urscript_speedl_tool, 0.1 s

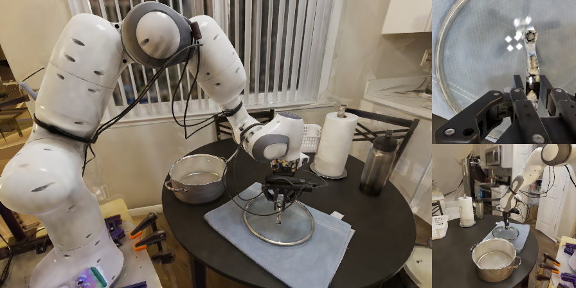R 208 545 605, 0 100 0, -98 0 21, 24. Camera 610, -1 43 90, 100 3 0

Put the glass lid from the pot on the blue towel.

speedl(in_tool([-0.003, 0.002, -0.026, 0.00, 0.00, 0.00]), a=5)
rq_move(67)
